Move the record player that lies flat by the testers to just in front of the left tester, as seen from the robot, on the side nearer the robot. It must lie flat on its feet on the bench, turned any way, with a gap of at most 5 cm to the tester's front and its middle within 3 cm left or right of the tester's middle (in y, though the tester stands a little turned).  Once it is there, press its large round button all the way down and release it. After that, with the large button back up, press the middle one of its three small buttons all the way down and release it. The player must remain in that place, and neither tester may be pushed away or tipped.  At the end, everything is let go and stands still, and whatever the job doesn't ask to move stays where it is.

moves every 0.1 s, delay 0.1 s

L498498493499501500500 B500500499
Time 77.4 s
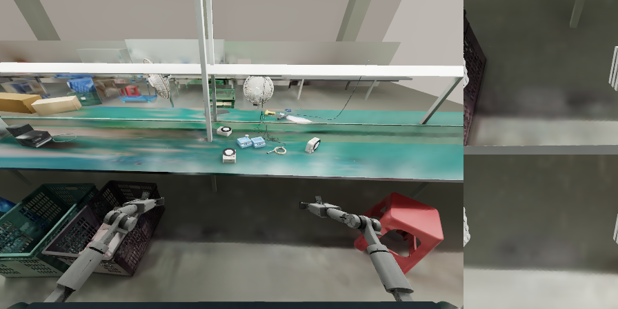C537 R606691387500569572600500500082e609634253 L392687393502567574600499499082e387634257 E500537

R497502499 L495497486497502500500
R497502500 L489492471494505502500e462492487
R498501500 L485488458491508502500e448487482
L481487452490510503500
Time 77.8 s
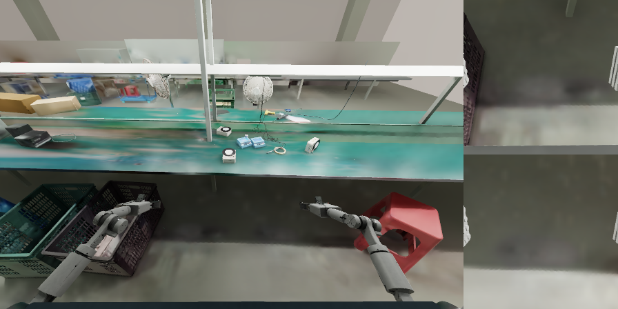C537 R607691386500569572600500500082e609634253 L390684384505571570600499493082e377631253 E500537

L480486452490509503500
L481486451490508503500
L481486451490509502500
L482485452491509502500
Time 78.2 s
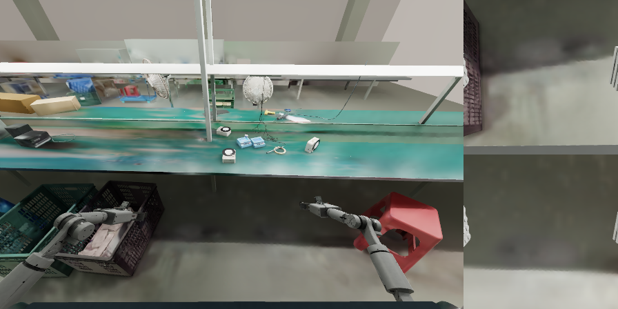C537 R606691386500570572600500500082e609634253 L383678365511580559598501481082e361625246 E500537

L481485454491508503500
L486491469493505502500
L489495482496503501500
L494497492
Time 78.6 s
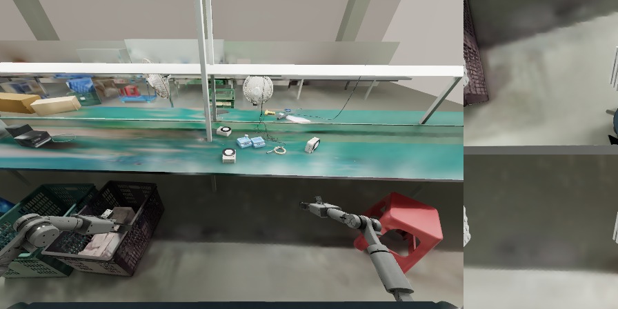C537 R606691386500570572600500500082e609634253 L377672346515588546595500468082e346616239 E500537

L497499498
hold
L498501501
L498501501
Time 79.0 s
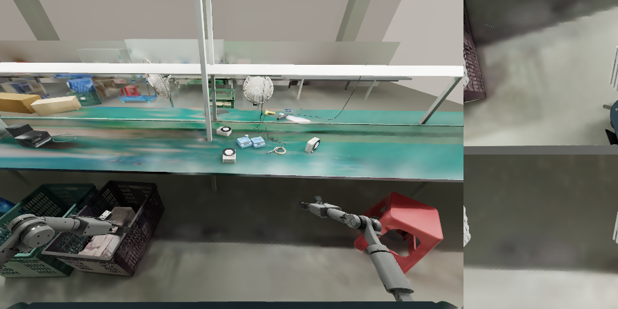C537 R606691386500570572600500500082e609634253 L377672344516588545594499467082e345615238 E500537

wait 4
B505500496
B510500491
B515500487
B517500485
B518500485
B518500484
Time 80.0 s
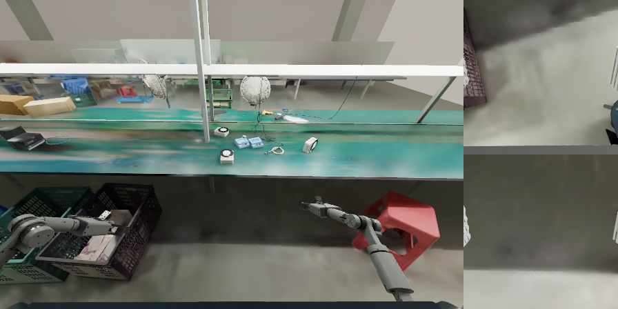C537 R606691386500570572600500500082e609634253 L376672344516588545595500467082e345615238 E500537

B518500484
B518500484
B518500484
B518500484
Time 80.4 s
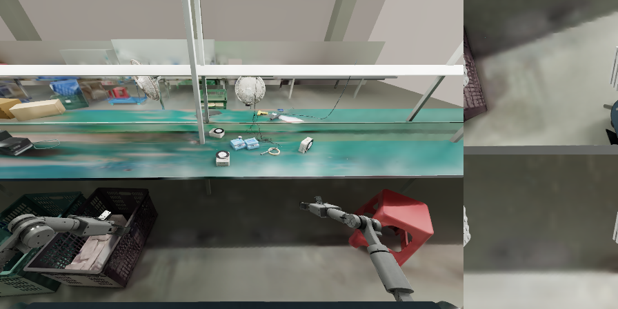C537 R606691386500570572600500500082e609634253 L376672344516588545595500467082e345615238 E500537

B518500484
B518500484
B518500484
B518500485
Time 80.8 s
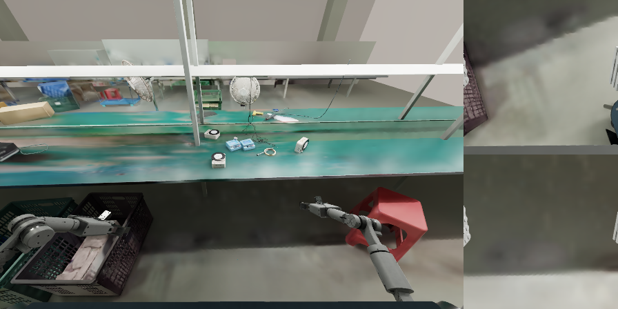C537 R606691386500570572600500500082e609634253 L376672344516588545595500467082e345615238 E500537

B518500485
B518500484
B517499484
B517499484
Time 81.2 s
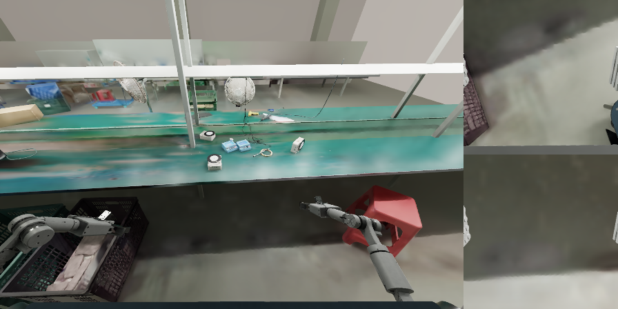C537 R606691386500570572600500500082e609634253 L376672344516588545595500467082e345615238 E500537

B517499484
B518500484
B518500484
B518500484
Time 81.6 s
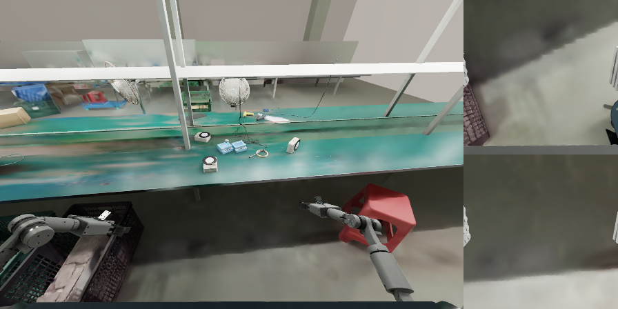C537 R606691386500570572600500500082e609634253 L376672344516588545595500467082e345615238 E500537

B518500484
B518499485
B518499485
B518499484
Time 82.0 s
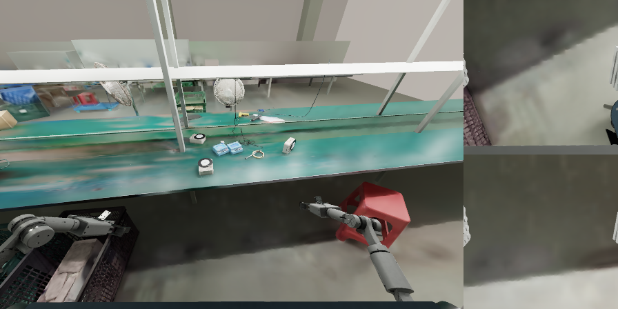C537 R606691386500570572600500500082e609634253 L376672344516588545595500467082e345615238 E500537

B518500484
B518500484
B518500484
B518500484
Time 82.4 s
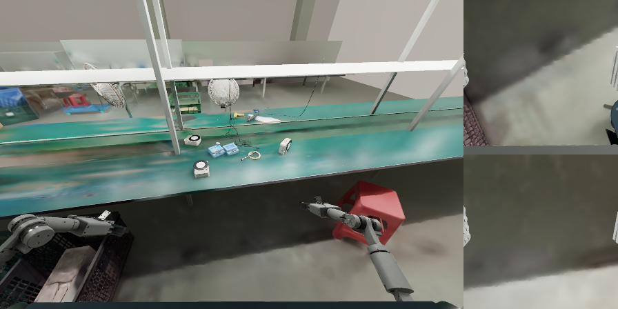C537 R606691386500570572600500500082e609634253 L376672344516588545595500467082e345615238 E500537

B518500484
B518500485
B518499485
B518499484
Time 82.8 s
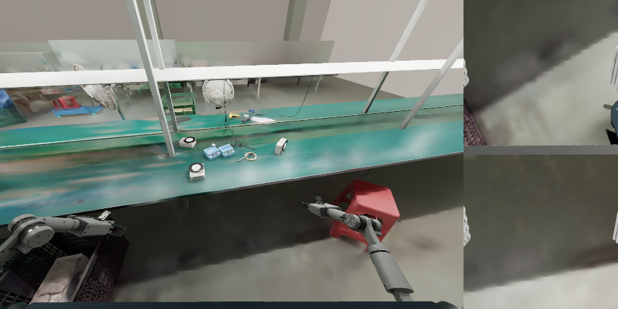C537 R606691386500570572600500500082e609634253 L376672344516588545595500467082e345615238 E500537

B518499484
B518500484
B518500484
B518500484
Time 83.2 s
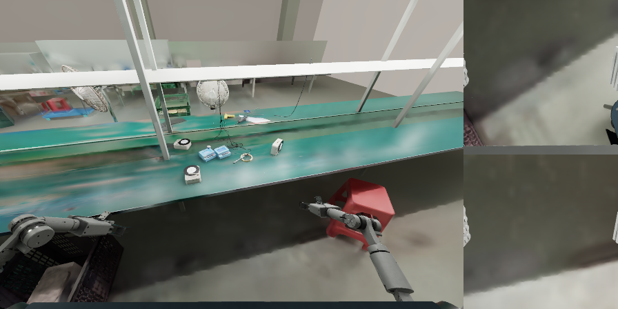C537 R606691386500570572600500500082e609634253 L376672344516588545595500467082e345615238 E500537

B518500484
B518500484
B518500485
B518500485
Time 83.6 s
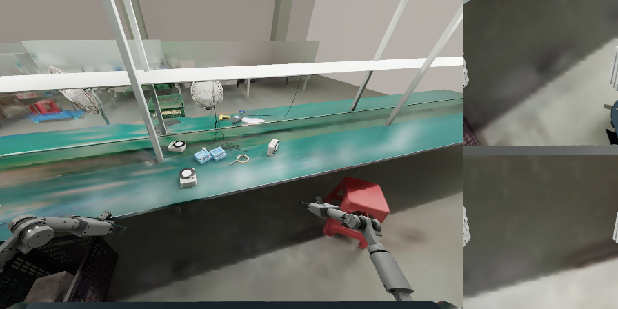C537 R606691386500570572600500500082e609634253 L376672344516588545595500467082e345615238 E500537

B518499484
B518499484
B518499484
B518500484
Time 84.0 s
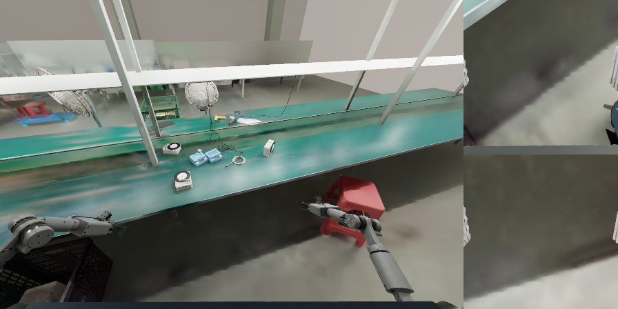C537 R606691386500570572600500500082e609634253 L376672344516588545595500467082e345615238 E500537

B518500484
B518500484
B518500484
B518500484
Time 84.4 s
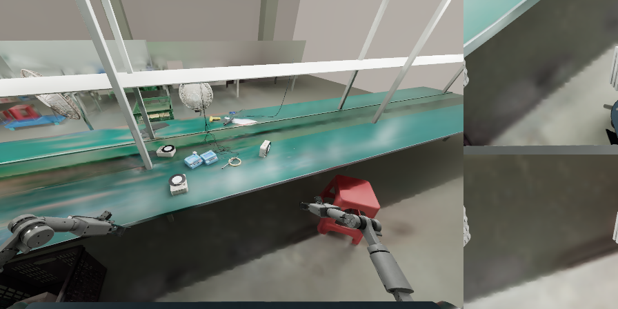C537 R606691386500570572600500500082e609634253 L376672344516588545595500467082e345615238 E500537

B518500484
B518500485
B518500485
B518500485
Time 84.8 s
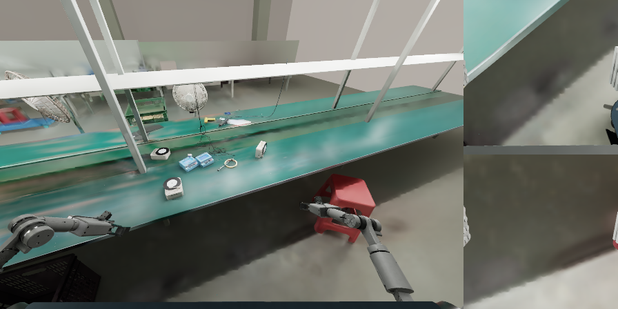C537 R606691386500570572600500500082e609634253 L376672344516588545595500467082e345615238 E500537

B518500484
B518499484
B518499484
B518500484
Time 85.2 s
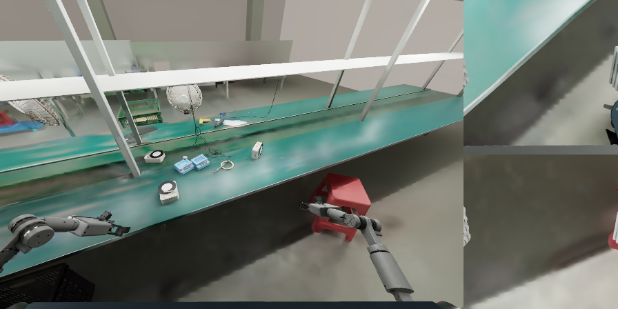C537 R606691386500570572600500500082e609634253 L376672344516588545595500467082e345615238 E500537

B518500484
B518500484
B518500484
B518500484
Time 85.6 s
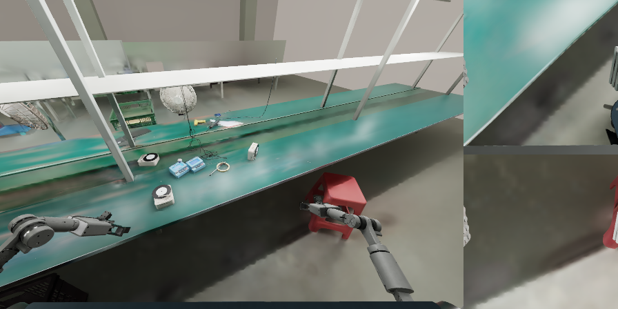C537 R606691386500570572600500500082e609634253 L376672344516588545595500467082e345615238 E500537

B518500484
B518500484
B518500484
B518500485
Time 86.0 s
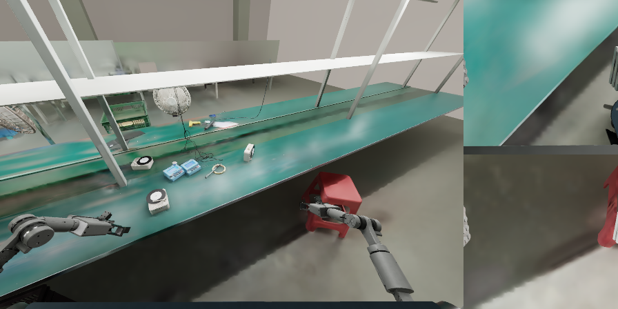C537 R606691386500570572600500500082e609634253 L376672344516588545595500467082e345615238 E500537

B518500485
B518500484
B518500484
B518500484
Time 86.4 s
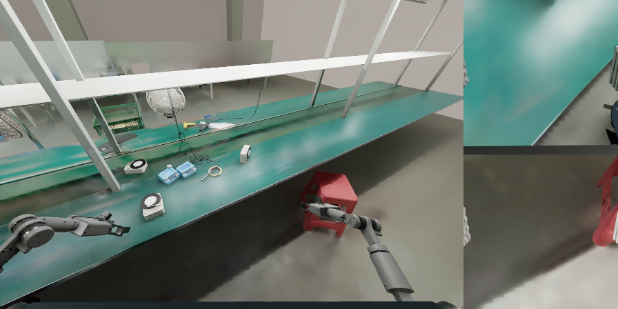C537 R606691386500570572600500500082e609634253 L376672344516588545595500467082e345615238 E500537

B518500484
B518500484
B518500484
B518500485
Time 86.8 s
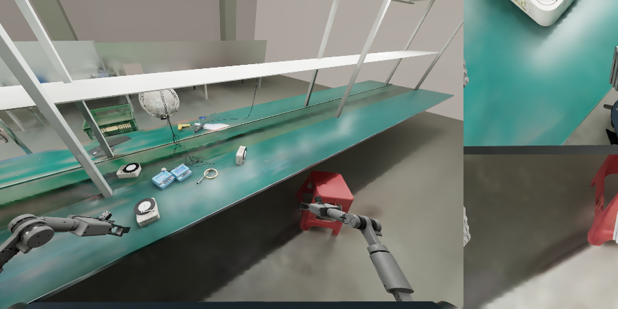C537 R606691386500570572600500500082e609634253 L376672344516588545595500467082e345615238 E500537

B518500485
B518500484
B518500484
B518500484
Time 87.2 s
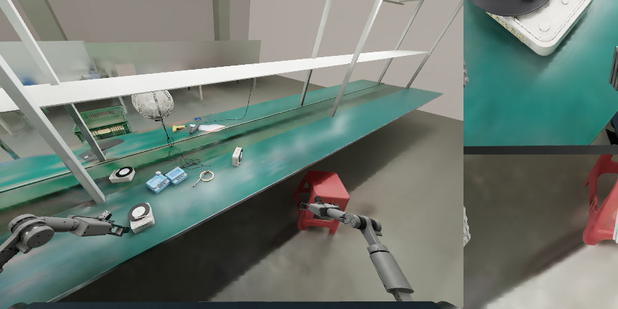C537 R606691386500570572600500500082e609634253 L376672344516588545595500467082e345615238 E500537

B514500489
B509499493
hold
hold
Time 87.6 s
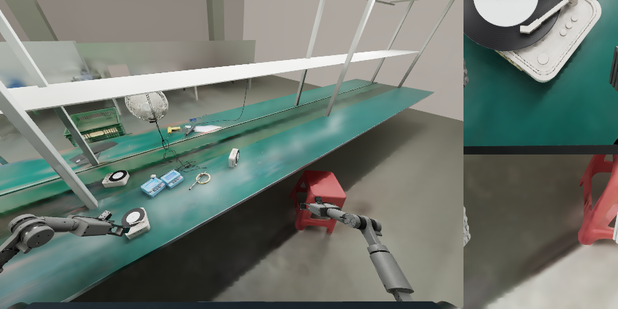C537 R606691386500570572600500500082e609634253 L376672344516588545595500467082e345615238 E500537

hold
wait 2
L500506500499500501500
L500512500498500501500
L499525499496500501500
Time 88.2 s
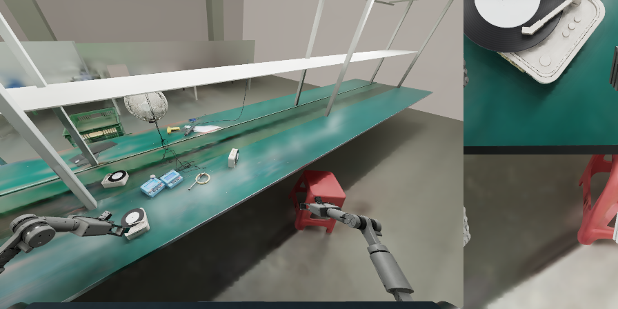C537 R606691386500570572600500500082e609634253 L376673344515589544595500468082e346615239 E500537

L498536498494500502500
L499539499493500502500
L499540500493500502500
L503527508495500502500
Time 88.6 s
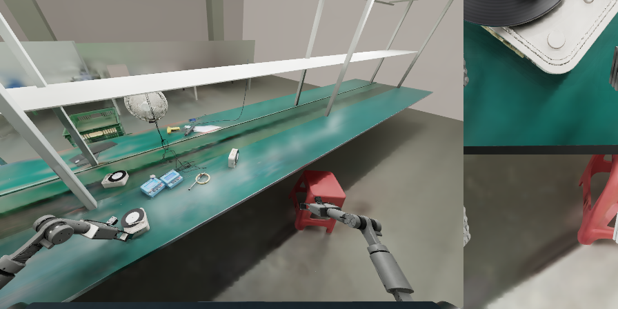C537 R606691386500570572600500500082e609634253 L374688343512593536595500468082e348618243 E500537

L507513515
L510503521
L513500523500501500500
L518499528500502500500
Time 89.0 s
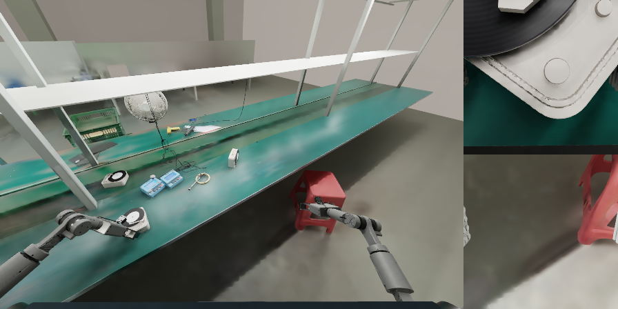C537 R606691386500570572600500500082e609634253 L377694349510594532595501467082e351620252 E500537

L522499531500503500500
L524499533
L524499532501502500500
L525498533501503500500
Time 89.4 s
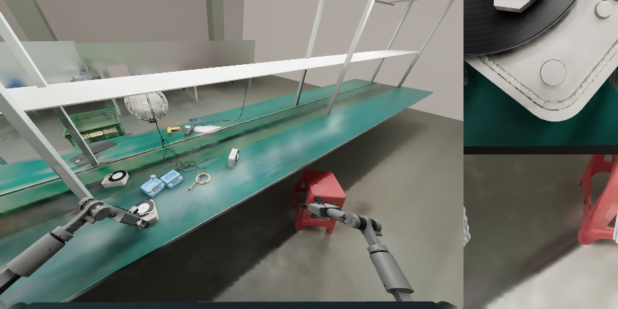C537 R606691386500570572600500500082e609634253 L385694362511594532594501465082e356622266 E500537

L524499532
L524498531500502499500
L522498527
L515498519501502500500
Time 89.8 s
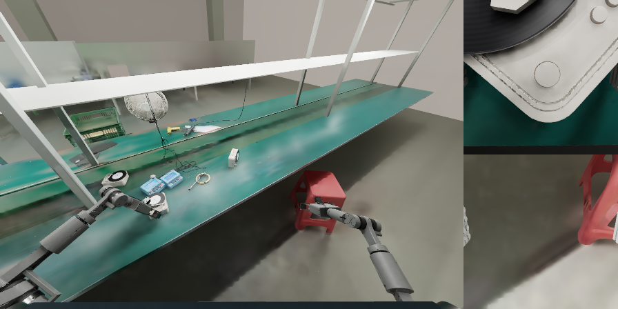C537 R606691386500570572600500500082e609634253 L395694375512594532593501463082e363623278 E500537

L510498512
L503495502499499499500
L500490496498498498500
L496479490497495496500
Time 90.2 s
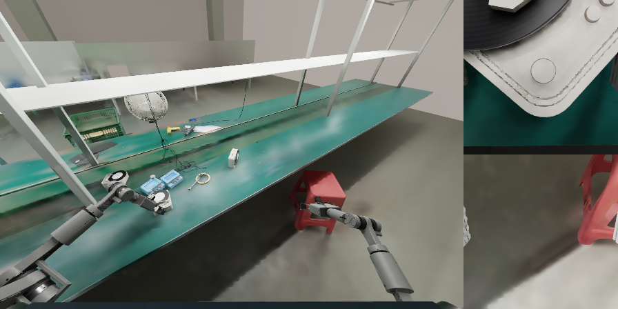C537 R606691386500570572600500500082e609634253 L398693378513594531593500462082e365622283 E500537

L494470485496492494500
L497474490493488491477
L501481496490484488477
L503485500490483488464
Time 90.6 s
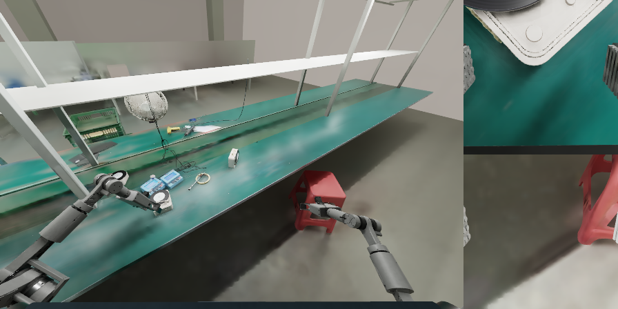C537 R606691386500570572600500500082e609634253 L398683372520595524596485477066e363621284 E500537

L503487502491484488482
L504488502491484487472
L504488502491484488483
L504490502490483487477
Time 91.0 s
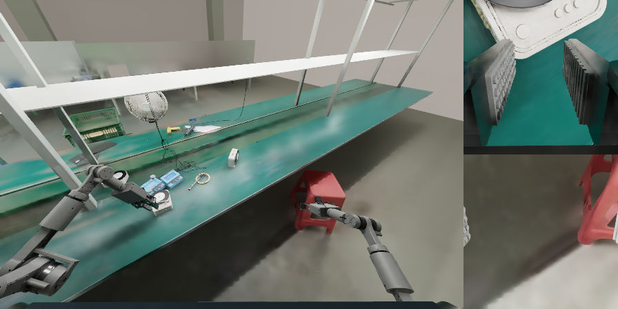C537 R606691386500570572600500500082e609634253 L399678372531593517595468502030e364620288 E500537

L504492503490482486492
L503496504489482486487
L503500504489482486500
L502505504491484488500
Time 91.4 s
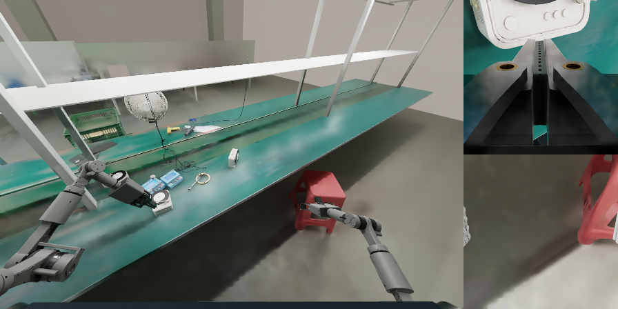C537 R606691386500570572600500500082e609634253 L401675373545588513582453532000e366619292 E500537

L501510503492487490500
L501509501495493495500
L501506501
L501503500
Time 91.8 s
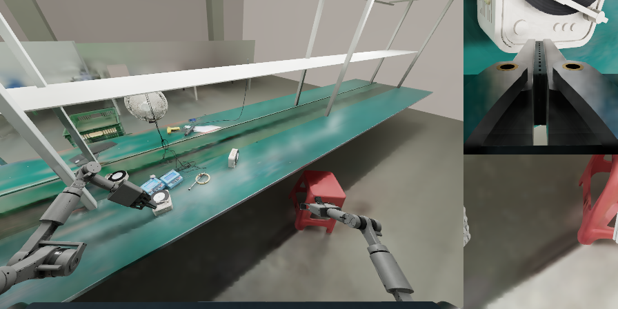C537 R606691386500570572600500500082e609634253 L400679374554583512567448553000e366619293 E500537

hold
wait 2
L500501501
L500503502
L500504502
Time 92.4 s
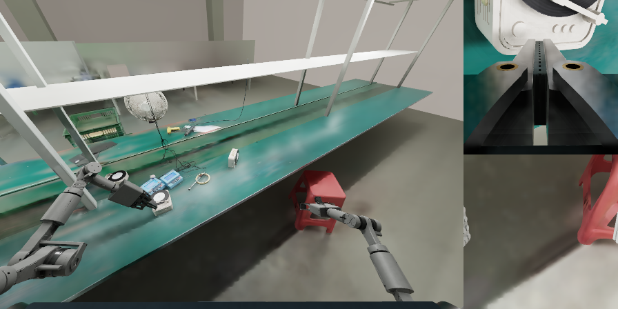C537 R606691386500570572600500500082e609634253 L400679374555583513567448553000e367619293 E500537

L500504501
L500504500
L501504500
L501504500
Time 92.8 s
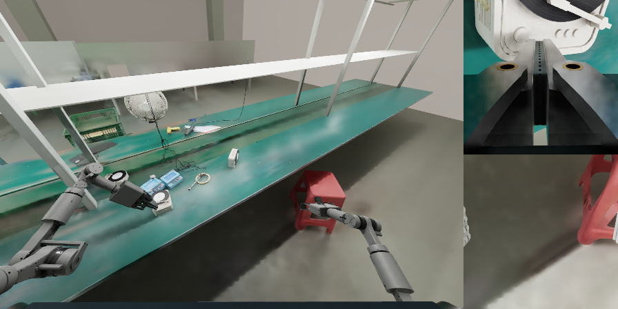C537 R606691386500570572600500500082e609634253 L400681375555583513567448553000e367619293 E500537

L500503500
L500502500
L500502500
hold
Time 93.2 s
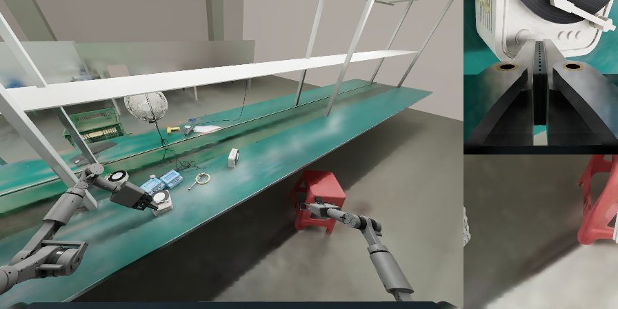C537 R606691386500570572600500500082e609634253 L400682375555583513567448553000e367620293 E500537

L500502501
L500502501
L500502500
hold
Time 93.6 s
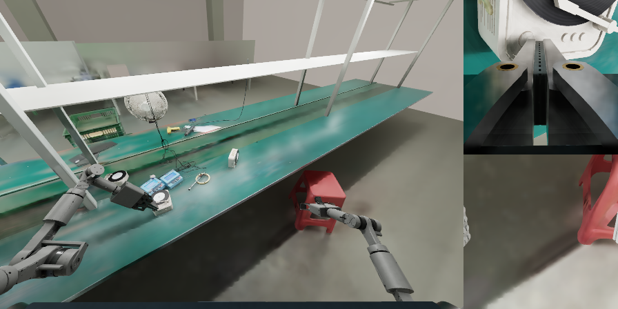C537 R606691386500570572600500500082e609634253 L400683375555583513567448553000e367620293 E500537

L501502500
L500502500
L500500500
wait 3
L500498500
L500495500
L503490502
L507486504
L516491508
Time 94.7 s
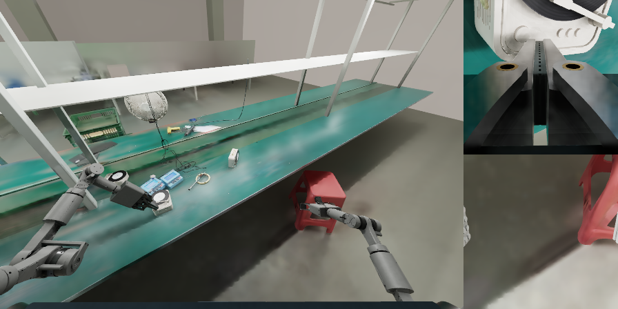C537 R606691386500570572600500500082e609634253 L401681375555583512567448553000e367620293 E500537

L523495513
L520501510
L513506506
L506507503
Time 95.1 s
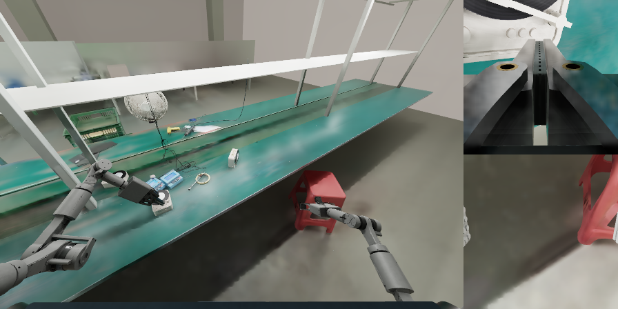C537 R606691386500570572600500500082e609634253 L408679379555583513567447553000e371619297 E500537

L502505501
L500502500
hold
hold
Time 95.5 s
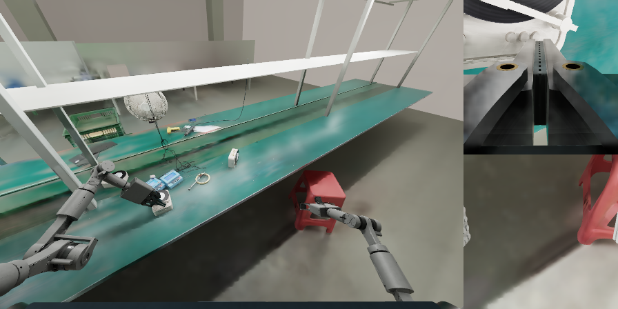C537 R606691386500570572600500500082e609634253 L409681379555583513567448553000e372619297 E500537

hold
L502501500
L503502500
L502502500
hold
L501502500
L501502500
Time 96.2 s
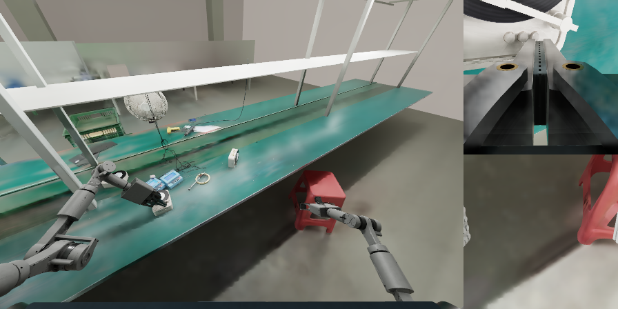C537 R606691386500570572600500500082e609634253 L410682379555583513567447553000e373620297 E500537

L500502499
hold
L500502500
L500502500
L500502500
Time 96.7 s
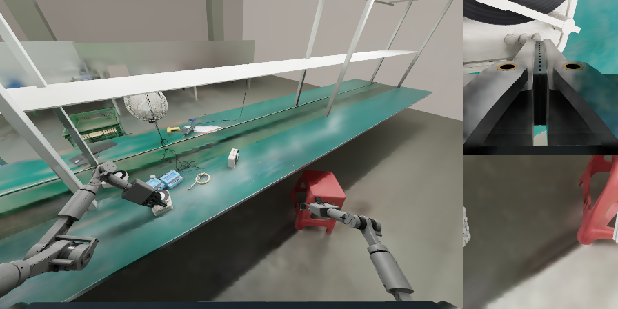C537 R606691386500570572600500500082e609634253 L410683379555583513567447553000e373620297 E500537

L500502500
L500500500
L500500500
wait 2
L500497500
L500494500
L497487499500500500514
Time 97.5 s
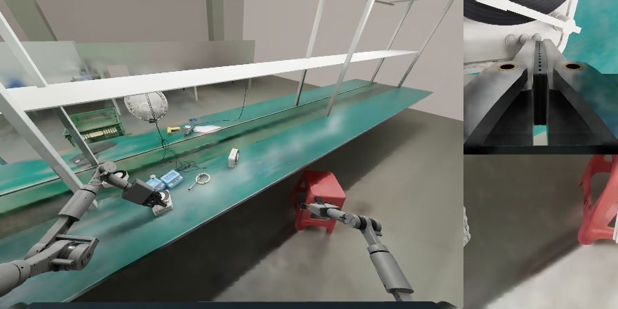C537 R606691386500570572600500500082e609634253 L410682379555583513567447553000e373620297 E500537

L493479499500500500508
L488478492500500500523
L484478486500500500516
L483482482500499500530
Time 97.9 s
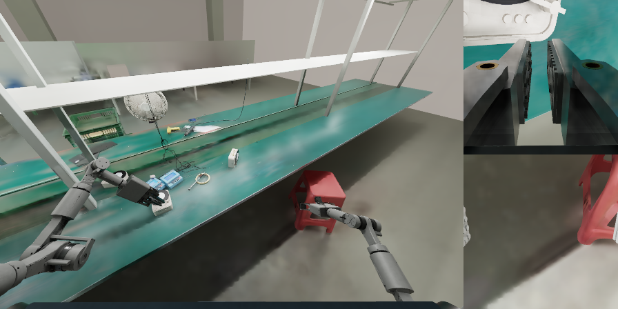C537 R606691386500570572600500500082e609634253 L407674376555583512567448552014e370619296 E500537

L484484481500499500521
L484484480500500500532
L485484481500500500522
L485484481500500500531
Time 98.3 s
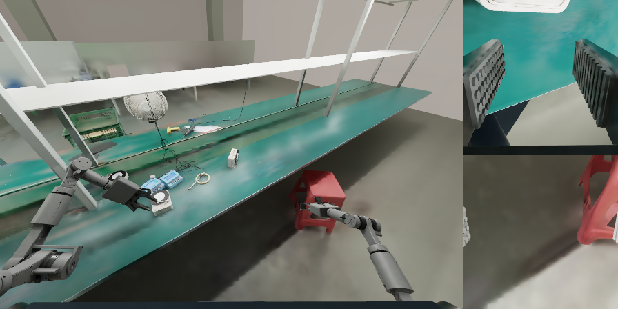C537 R606691386500570572600500500082e609634253 L401667368555582512567447552049e365620290 E500537

L485485481500500500520
L489490487500499500519
L493494493500499500510
L497497497500500500506
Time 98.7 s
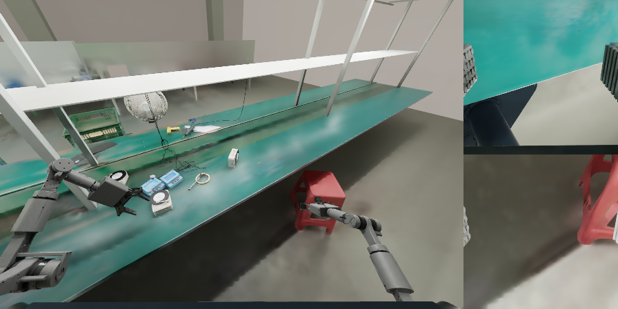C537 R606691386500570572600500500082e609634253 L396662362555582512567447553075e361620286 E500537

hold
hold
hold
hold
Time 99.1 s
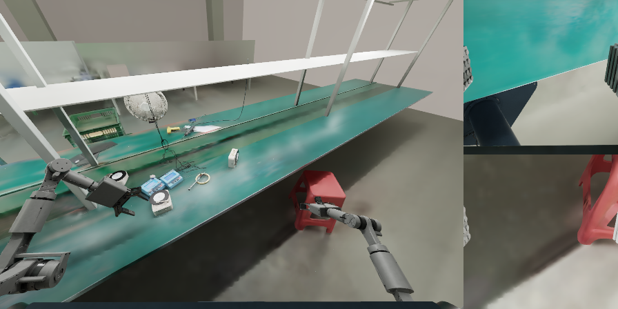C537 R606691386500570572600500500082e609634253 L395661361555582512567447553078e360620285 E500537

hold
hold
hold
hold
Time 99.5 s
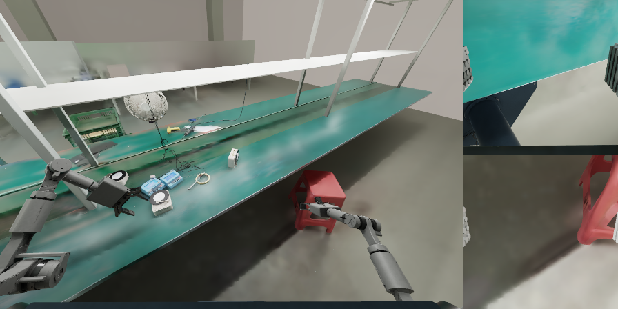C537 R606691386500570572600500500082e609634253 L395661361555582512567447553078e360620285 E500537

hold
hold
hold
hold
